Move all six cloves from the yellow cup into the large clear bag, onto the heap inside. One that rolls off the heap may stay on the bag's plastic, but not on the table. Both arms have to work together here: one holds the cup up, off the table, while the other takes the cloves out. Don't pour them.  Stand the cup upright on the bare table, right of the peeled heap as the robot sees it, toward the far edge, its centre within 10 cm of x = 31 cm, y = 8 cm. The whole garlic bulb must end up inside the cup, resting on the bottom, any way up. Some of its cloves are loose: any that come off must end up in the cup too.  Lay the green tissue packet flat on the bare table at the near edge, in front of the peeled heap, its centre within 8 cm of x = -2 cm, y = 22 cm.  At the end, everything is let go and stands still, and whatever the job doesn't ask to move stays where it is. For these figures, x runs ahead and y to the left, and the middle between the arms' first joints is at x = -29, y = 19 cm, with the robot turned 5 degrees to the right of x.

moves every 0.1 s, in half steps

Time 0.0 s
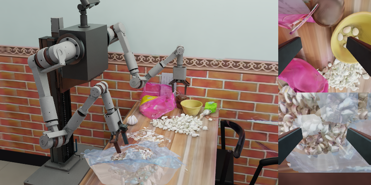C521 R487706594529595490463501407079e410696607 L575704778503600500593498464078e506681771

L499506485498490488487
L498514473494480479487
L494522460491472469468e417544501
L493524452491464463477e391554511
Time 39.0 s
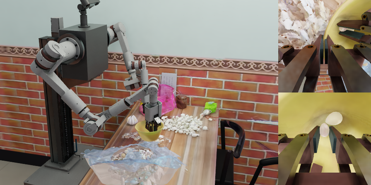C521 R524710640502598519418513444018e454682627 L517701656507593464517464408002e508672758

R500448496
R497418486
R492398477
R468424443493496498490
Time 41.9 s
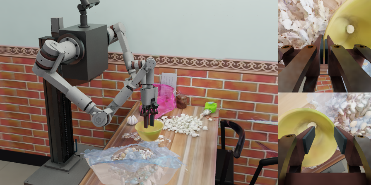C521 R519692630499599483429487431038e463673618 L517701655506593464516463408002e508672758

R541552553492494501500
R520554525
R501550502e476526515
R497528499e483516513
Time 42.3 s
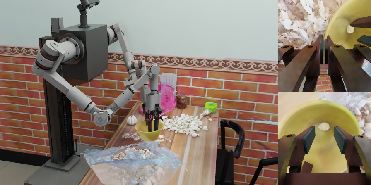C521 R523702634499598480430485430038e462676624 L517701655506593464516463408002e508672758

R497506503
hold
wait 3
R499518498
R501536497
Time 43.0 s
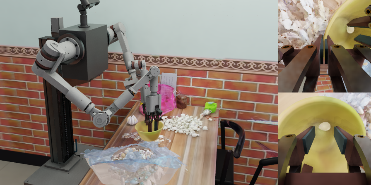C521 R524704635500598480430486430038e460677624 L517701655506593464516463408002e508672758

R499538496
R498536494
R498520494500502500473
R497506499500502500473
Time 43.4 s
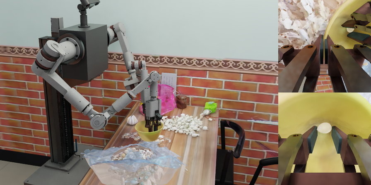C521 R523710634499598481430486430028e457680624 L516701656506593464517464408002e508672758

R500502500500500500482
R499500498500500500484
R500500500500500500484
R500502500500500500484
R501474502
R501446504
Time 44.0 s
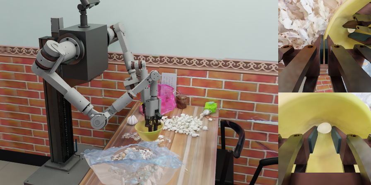C521 R523707634499598480430485431027e459678624 L516701655506593464517463408002e508672758

R498418501
R492398496
R471422455504494499490
R445454416509488501490
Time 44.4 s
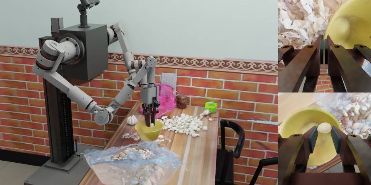C521 R520691631500598482432487428027e464672621 L516701655506593464517463408002e508672758

R435484398508492499490
R434504397506494500490
R433516399507492502490
R432520397506494500490e424526434
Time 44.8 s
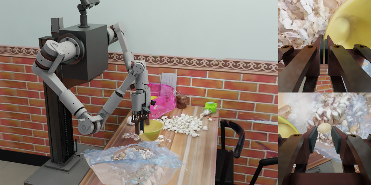C521 R504691607500599488438491422027e451677602 L516701655506593464517463408002e508672758

R449544425504496500490e424534462
R465566451
R478562476
R490554495
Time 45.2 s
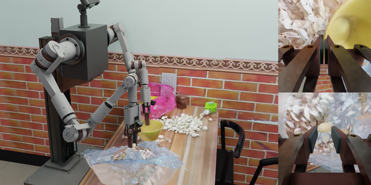C521 R497702598500599490439492421027e438683597 L516701655506593464517463408002e508672758

R496530501500498500514
R498508501500500500508
R500500500500500500505
hold
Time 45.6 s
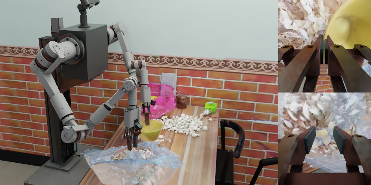C521 R497705598500600490439492421035e436685598 L516701655506593464517463408002e508672758

hold
hold
hold
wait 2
R498474501 L523502504
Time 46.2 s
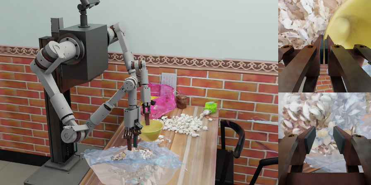C521 R497704598500599490439492421035e437684598 L517701655506593464516463408002e509672758

R499448503 L548502508
R501440538502498499500 L578500516
R499440573504496500500 L599500521
R496468599506494500500 L612502525e562472535
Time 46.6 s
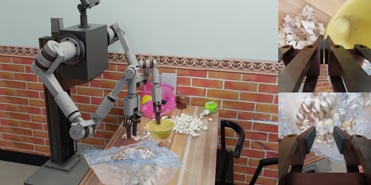C521 R496692608500600492440494420035e445681602 L534701658506593463516463409002e516669762

R496494617506494498500 L616502525e567466537
R494504622506492500500 L612510527
R494504622506492500500 L605520523
R493504624506494500500 L572544516
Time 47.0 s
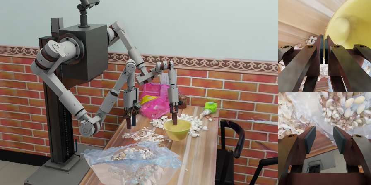C521 R495693634501600496444497417035e450684619 L557705663507593463516463409002e526664769

R493506624506492500500 L544566509
R495508625504496500500 L522564507e510504522
R497508623504502500500 L510552505e509502518
R497510623504514500512 L503542503
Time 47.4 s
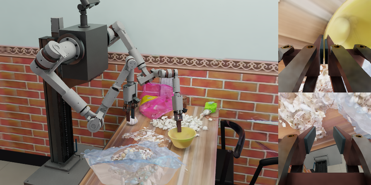C521 R494694657500600499445499417035e451685636 L561716664506593463516463409002e527665772

R497512623503524501512 L501534502
R495512625500526500518 L500518500500502500524
R497514623500526500511 L498504501500502500524
R498516622500526500516e488490577 L500500500500500500518
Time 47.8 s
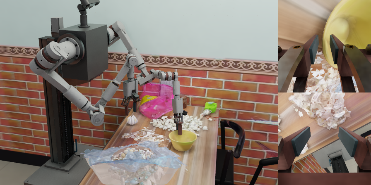C521 R494698686500600500426500433057e448685659 L562720664506593463516463409023e527666773

R497516623501526502511e489486568
R500518620500526500516 L499478509
R498522620500526500511 L496454518
R500536603500518500510 L505434519500500500533
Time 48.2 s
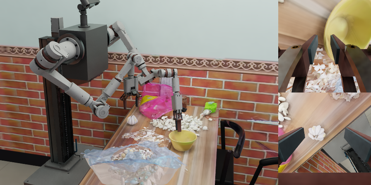C521 R494703712500600500414500450074e449681667 L561714666506593464515463408030e528665774

R502550585500508500505 L514420520500500500533e531468508
R501546555 L516432513499500498540
R501540532e513494489 L516452509499498498526
R500520517e510496492 L508476504500498500515
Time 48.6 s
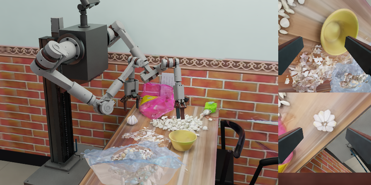C521 R494711724500600501413500451077e453680665 L564701669507593464515463408076e533660775

R501504502 L504492499
hold
hold
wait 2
L510498505e501502502
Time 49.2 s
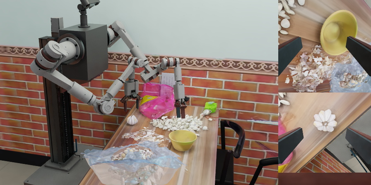C521 R494712724500600501413500451077e453680665 L564701669507593464515463408078e533660774

L543488514498494494500e501500502
L584476526498488490500e500498500
L617470544501484487500e500494496
L643466569503476484500e500494496
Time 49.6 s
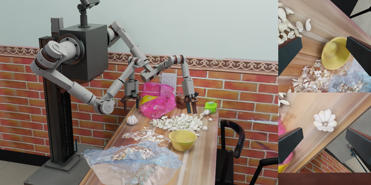C521 R494712724500600501413500451077e453680665 L585695677518592465522462410078e533659774

L652464593505472485500e500494494
L653472618508470488500e501492491
L642482641512470491500e499492492
L623496664514468497500e499492492
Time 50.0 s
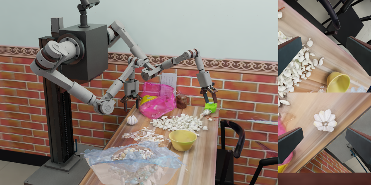C521 R494712724500600501413500451077e453680665 L617691706533592479539467414078e533658773

L596510673516468503500e497492491
L566524672518470508500e496492489
L536536666518474513500e496494489
L510544654516478515500e494496489
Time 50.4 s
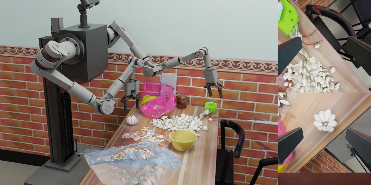C521 R494712724500600501413500451077e453680665 L629697743529596499558482420078e532656770

L489546632515480518500e494496489
L478544608513484519500e496494489
L473538583510490515500e497496491
L477528558507494512500e495498493
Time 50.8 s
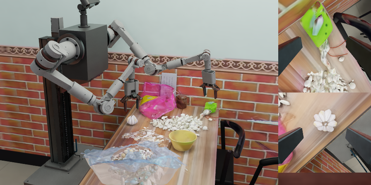C521 R494712724500600501413500451077e453680665 L625705765516598511567497426078e531656768

L486516531503496508500e499496496
L495504508e500498500
hold
hold
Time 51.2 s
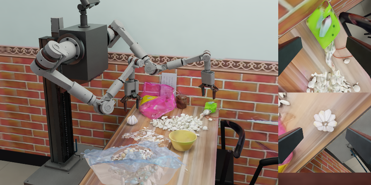C521 R494712724500600501413500451077e453680664 L624707768514598512568499427078e531656768

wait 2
R500530496 L497522499
R502560489 L496544495501502502500
R500568489 L492556495
R498566494 L492560496501502502500e490532525
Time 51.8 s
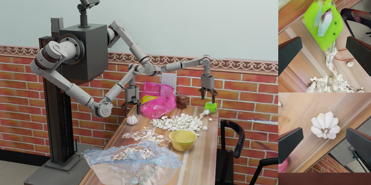C521 R495721723500600501413501452077e450683661 L623714767513598512567500426078e530658768

R497556497e495512474 L497552499e496528529
R497546497e500506477 L502542506
R500524496497500499476 L502538506
R499506498498502501476 L502534506
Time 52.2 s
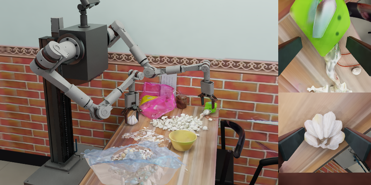C521 R494731722500600500412500452067e449685657 L623724767513598512566500425078e529662773

R500500500500500500483 L501520504500500500466e501512519
R500500500500500500491 L500506500500500500466e503510520
R500500500500500500491e510496492 L501500502502502499475
R500500500500500500491e510496492 L499500503500500500482
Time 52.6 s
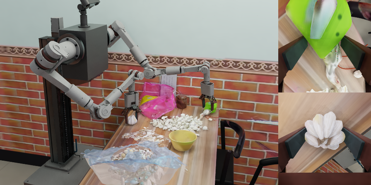C521 R494731723500600500412500452063e449685657 L624726767513598512566500425062e529663776

L498502501500500500482
L500502500500500500482
hold
hold
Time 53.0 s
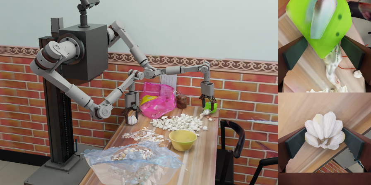C521 R494731722500600500412500452063e450685657 L624726767513598512566500425062e529663775

R500476500 L497472497
R501454502 L495442491
R504430499 L486426469
R504412494 L481416447
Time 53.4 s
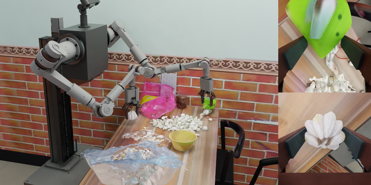C521 R494720721499600499412499452063e454681657 L620715763512599512567501425062e529661772

R515416471502494499490 L468428420e497484469
R524426449502490499490 L458440398e492486467
R535452421499486498490e546474429 L450466388
R543476403499480498490e540480406 L446486383
